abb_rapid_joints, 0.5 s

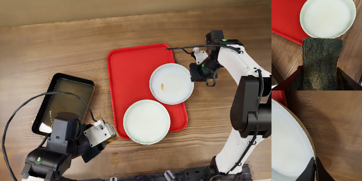R joints -6 117 82 -55 -13 -7, 374 -249 49, 0 22 -98, 3 -97 -22, 3. L joints -19 48 36 -52 22 40, 163 124 146, 26 -50 -83, -89 -46 0, 45. Camera 66 12 861, 33 -2 -94, -10 -99 -1
T_ROB_R: MoveAbsJ [-5.9,117.1,81.6,-55.4,-12.5,-6.8], vmax, fine, tool0;
T_ROB_R: g_MoveTo 2.7;
T_ROB_L: MoveAbsJ [-18.8,48.1,36.0,-51.8,22.4,40.1], vmax, fine, tool0;
T_ROB_L: g_MoveTo 44.7;

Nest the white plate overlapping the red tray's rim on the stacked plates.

T_ROB_R: MoveAbsJ [-6.3,115.6,93.5,-68.7,-12.9,-7.5], vmax, fine, tool0;
T_ROB_R: g_MoveTo 0.0;
T_ROB_L: g_MoveTo 41.5;
